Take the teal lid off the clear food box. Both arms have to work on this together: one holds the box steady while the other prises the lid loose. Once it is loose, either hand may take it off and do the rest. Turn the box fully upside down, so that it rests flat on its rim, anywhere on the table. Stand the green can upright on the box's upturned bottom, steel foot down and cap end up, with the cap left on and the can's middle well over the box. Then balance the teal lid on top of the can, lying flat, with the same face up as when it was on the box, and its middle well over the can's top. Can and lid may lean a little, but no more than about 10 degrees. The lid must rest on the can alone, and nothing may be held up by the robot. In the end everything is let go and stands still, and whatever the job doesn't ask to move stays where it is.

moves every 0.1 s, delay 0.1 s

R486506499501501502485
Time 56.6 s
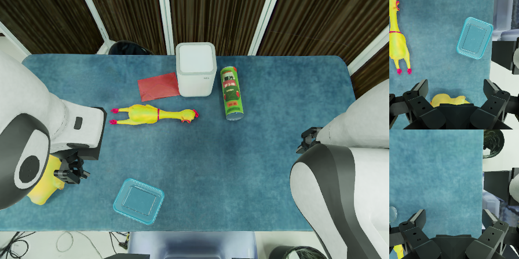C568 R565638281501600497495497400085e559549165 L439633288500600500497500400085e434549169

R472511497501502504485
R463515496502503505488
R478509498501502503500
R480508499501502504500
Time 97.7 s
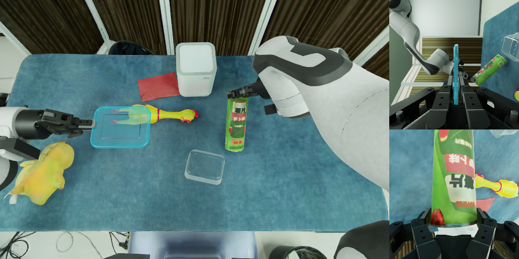C568 R535668350447580527418461458064e557551238 L437633308600500500500600500009e355613191

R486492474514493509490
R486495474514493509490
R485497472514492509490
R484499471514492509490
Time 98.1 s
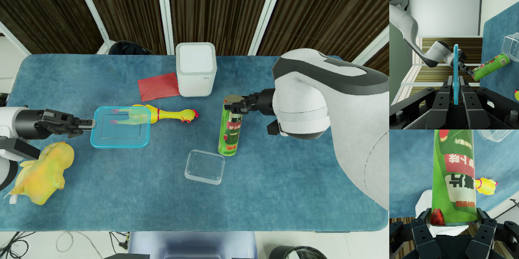C568 R530663340434566536429462440064e559547229 L437633308600500500500600500009e355613191

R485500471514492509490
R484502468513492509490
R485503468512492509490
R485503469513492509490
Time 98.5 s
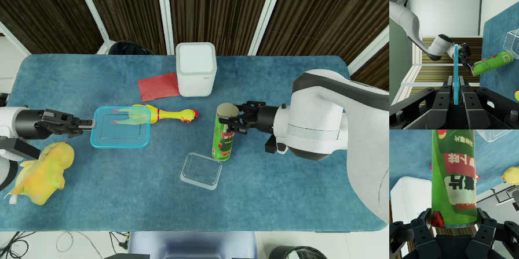C568 R524660330422548540442468425064e561545224 L437633308600500500500600500009e355613191

R484503468513492509490
R484503468512492509490
R484503469512492508490
R485502471513492508490
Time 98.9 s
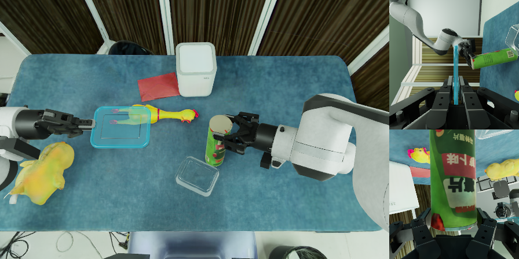C568 R517659318412529538456478413064e562545224 L437633308600500500500600500009e355613191

R485501472513492509490
R486505472513493509490
R489509475511494507490
R493512481507495504490
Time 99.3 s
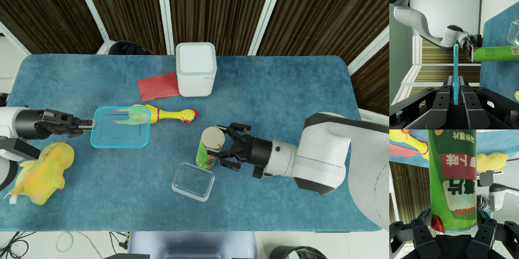C568 R512657308406509532467492406064e563547229 L437633308600500500500600500009e355613191

R494519483503496501490
R495524483502496500490
R495527482502497499490
R496530482500497498490
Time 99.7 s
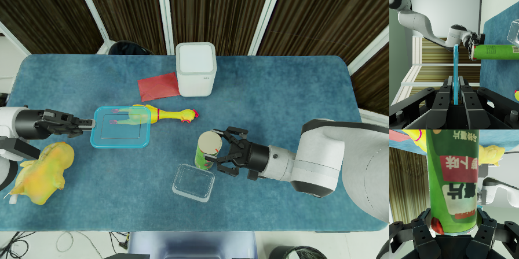C568 R509657305404498529471499404064e564550235 L437633308600500500500600500009e355613191

R497531483499497495490
R497533484498498494490
R498536484497498494490
R498539484497498494490
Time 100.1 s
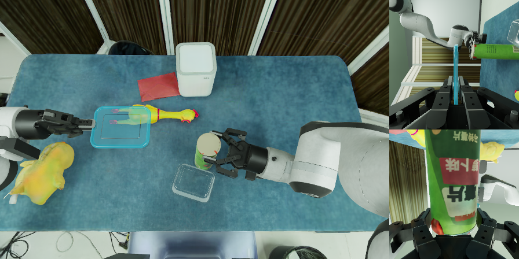C568 R509657304404494527473501404064e564551238 L437633308600500500500600500009e355613191

R500500500500500500490
R500500500500500500490
R500500500
hold
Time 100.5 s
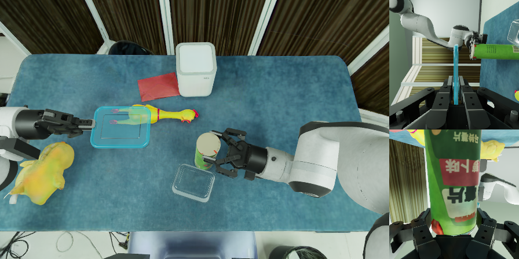C568 R509657304404493527473501404064e564551238 L437633308600500500500600500009e355613191

hold
R500485499500498500490
R500471500500496500490
R501459500500495500490
R502462500499496499490
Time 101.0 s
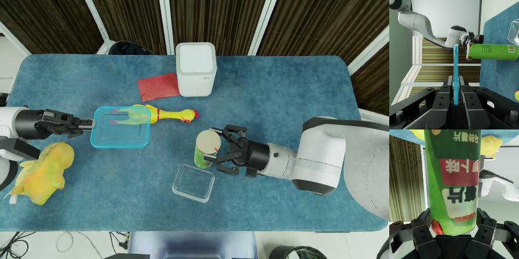C568 R508649304403493523476501403064e564549233 L437633308600500500500600500009e355613191

R498472494499496499490
R495476490499495500490
R489487479499494500490
R487496472500494500490
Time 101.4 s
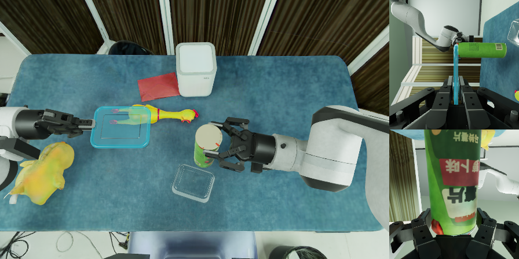C568 R508639302402494518482500402064e563545222 L437633308600500500500600500009e355613191

R490501479500496500490
R493499485500497500490
R493498486500497500490
R491499483500497500490
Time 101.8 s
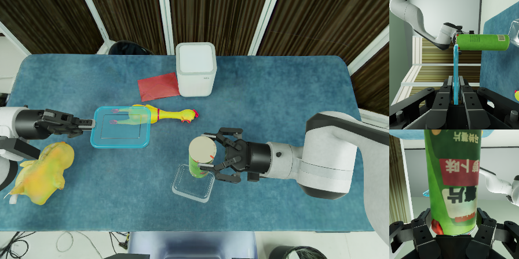C568 R503638293401494511489500401064e563544218 L437633308600500500500600500009e355613191

R493499485500498500490
R496498492
R497501494500498500490
R497503495
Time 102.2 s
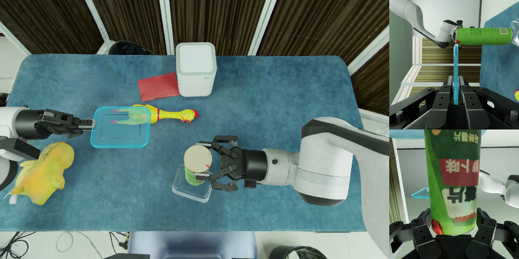C568 R501638288400494508492500400064e562543216 L437633308600500500500600500009e355613191

R498505495
R498504495
R497504495501499500490
R497503496
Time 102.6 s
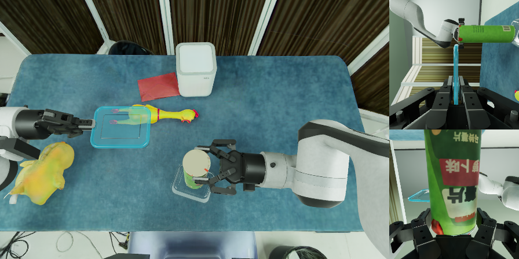C568 R500640285400494506494500400064e562543217 L437633308600500500500600500009e355613191

R498501498
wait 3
R500502500
R500505500
R500506500
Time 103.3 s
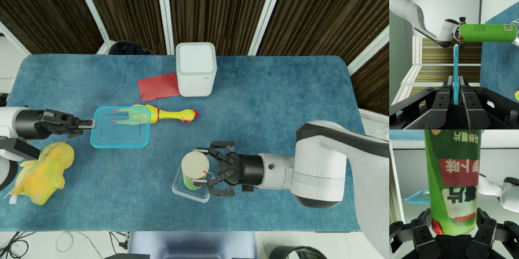C568 R499641285400495506494500400064e562543217 L437633308600500500500600500009e355613191

R500506501
R500505501
R500505500
R500504500
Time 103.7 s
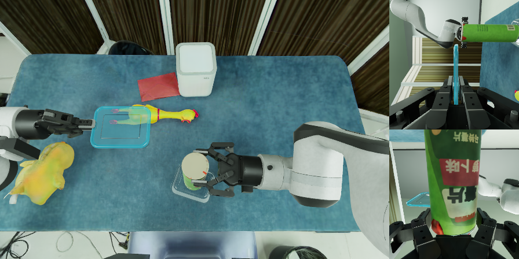C568 R499644285400495506494500400064e562544220 L437633308600500500500600500009e355613191

R500503500
R500504500
R500504500
R500500500
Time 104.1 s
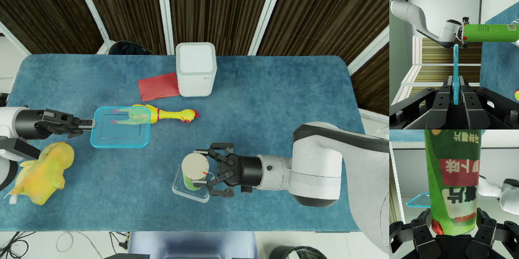C568 R499644285400494506494500400064e562544222 L437633308600500500500600500009e355613191

hold
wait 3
R500500500500500500521 L513501493
R501501500500500500522 L527501486500500499491
R501500500500500500522 L529502484
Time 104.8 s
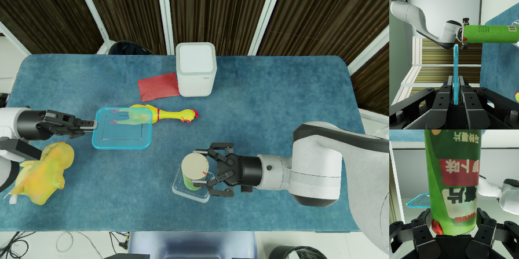C568 R499644285400494506494500400064e562544222 L438633308600500500500600500009e355613191

R501500500500500501515 L526501485
R500500500500500501506 L524501485500499499491
L526501486
R513500500 L527501486501499499491
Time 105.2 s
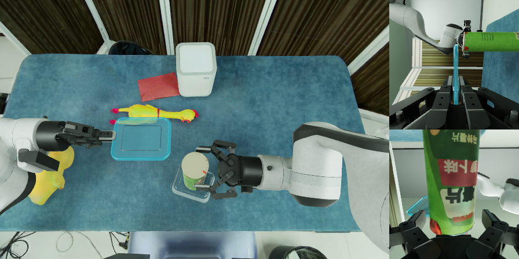C568 R499645285400494506494500400085e562544222 L452634300600499500501600499009e356613187

R527499499 L527501486501500499491
R530499499 L525501486
R529500499 L524502487500499498491
R529501500 L523502487
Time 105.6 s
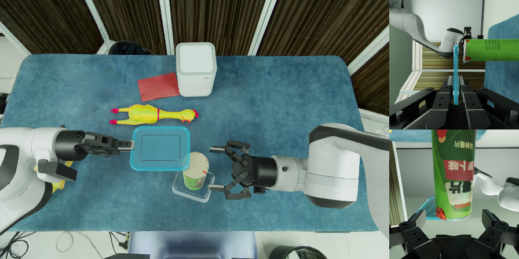C568 R508644285400494507493500400085e564545222 L462634295600498499502600500009e356614185

R534500502 L526502485
R537499502 L525502487
R532500501 L521503490
R529500502 L518503492e499509503
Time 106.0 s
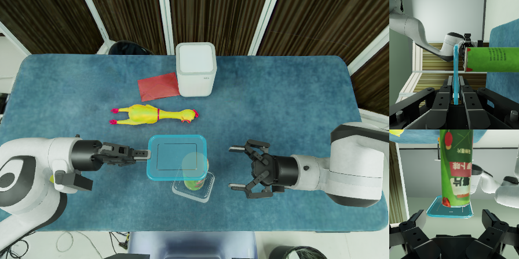C568 R523645285400494506494501400085e569546224 L473635289600497500503600500009e356615185

R524500502 L516503493500500499491e498511503
R512499501 L509502497
R502499500 L507506498
L508509498
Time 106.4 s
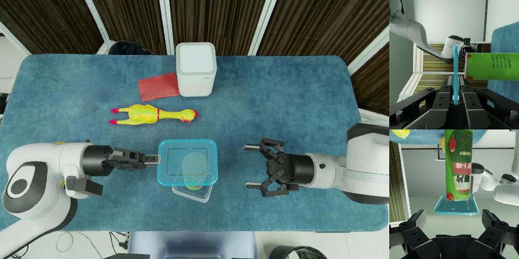C568 R531644286400494506494500400085e571547226 L479636286600496500504600500009e356618186

L510510497
L508509498
L504506499
L503507499e500507501
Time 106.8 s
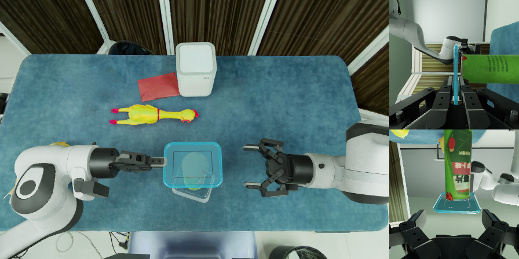C568 R530644286400494506494500400085e571547227 L482639286600496500504600500009e355619188

L502508500e500508501
L502508500
L502508500
L501506500
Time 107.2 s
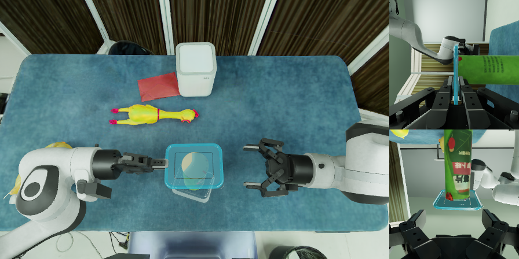C568 R530644286400494506494500400085e571547227 L483641285600496500504600500009e355621189

L501504501
L500503500
L501503500
L500503500
L500503500
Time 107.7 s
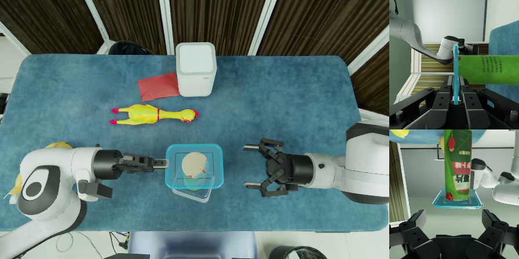C568 R530644286400494506494500400085e571547226 L483642285600496500504600500009e355622189

hold
hold
hold
L500501500500500499531
L500501500500500499531
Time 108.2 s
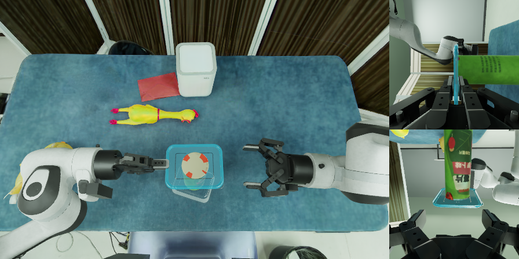C568 R530644286400494506494500400085e571547226 L483642285600496500504600500009e355621189

L500501500500500500530
L500500500500500500522
L489498500500500500513
L477497500500500500506
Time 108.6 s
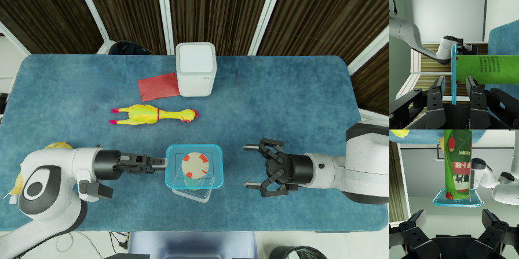C568 R530644286400494506494500400085e571547226 L482643286600496500504600500037e355621188

L468492499
L471489498e507499471
L481490498e505501481
L478486500
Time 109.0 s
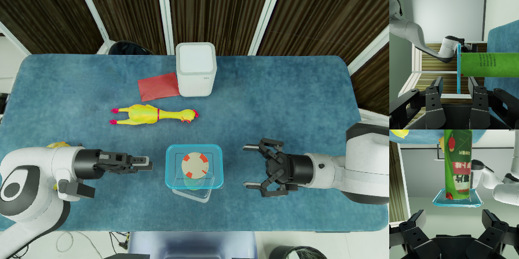C568 R530644286400494506494500400085e571547226 L471640285600496500504600500040e358619180

L469480500
L476484499
L492494497
L506501499
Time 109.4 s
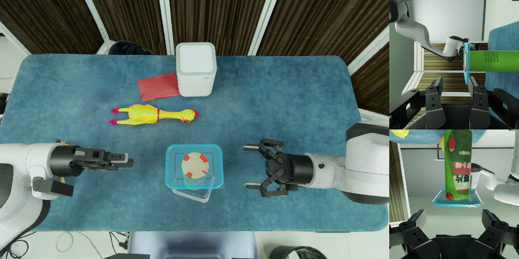C568 R530644286400494506494500400085e571547226 L462635285600497500503600500040e360618173

L504500502
L497498501
L497498498
L500499498
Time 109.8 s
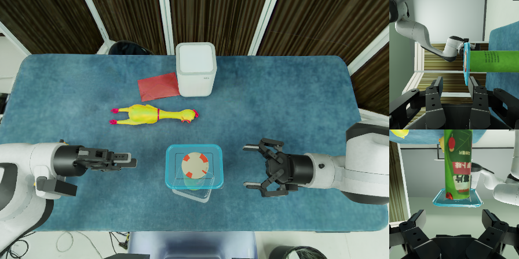C568 R530644286400494506494500400085e571547226 L463635286600496500504600501040e359619175

hold
hold
hold
hold
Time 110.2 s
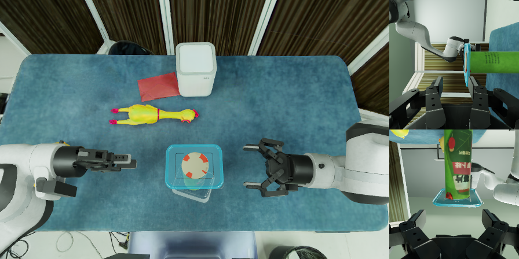C568 R530644286400494506494500400085e571547226 L463635285600496500504600500040e360619174

hold
hold
hold
hold
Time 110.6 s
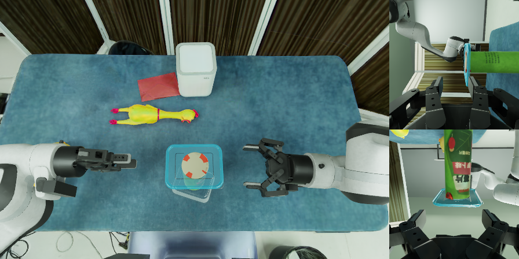C568 R530644286400494506494500400085e571547226 L463635285600496500504600500040e360619174

hold
hold
hold
hold
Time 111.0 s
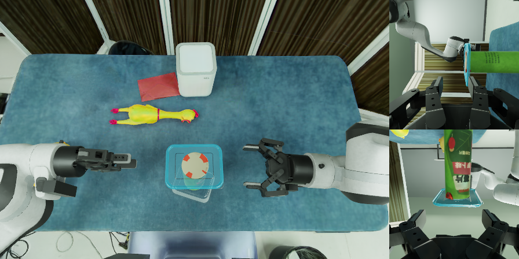C568 R530644286400494506494500400085e571547226 L463635286600496500504600500040e360619174

hold
hold
hold
hold
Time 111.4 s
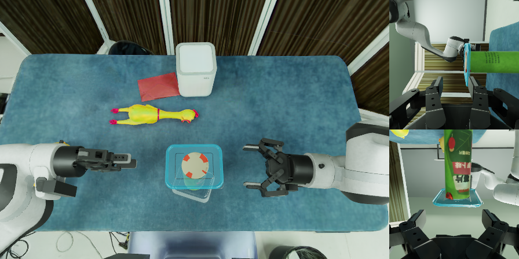C568 R530644286400494506494500400085e571547226 L463635286600496500504600500040e360619174

done
